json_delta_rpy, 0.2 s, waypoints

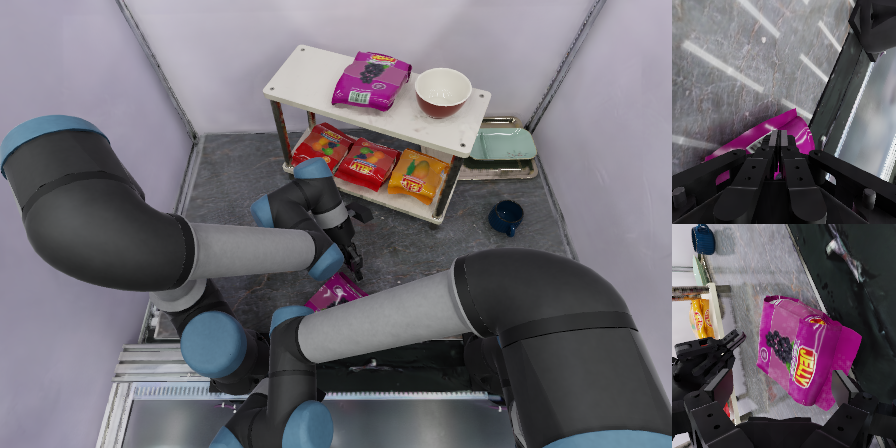R 21 115 120, 72 -38 -58, -47 36 -81, 85. L 190 20 93, -54 -34 -77, -66 -40 64, 1. Camera -160 32 947, 50 4 -86, 0 -100 -5

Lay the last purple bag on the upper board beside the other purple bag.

{"right": {"position": {"x": 4.1, "y": 2.3, "z": -7.4}, "rotation": {"roll": -0.5, "pitch": -1.0, "yaw": -0.1}}, "left": {"position": {"x": -3.1, "y": 2.5, "z": -10.3}, "rotation": {"roll": 0.3, "pitch": 0.5, "yaw": -12.8}, "grip": 0.00}}
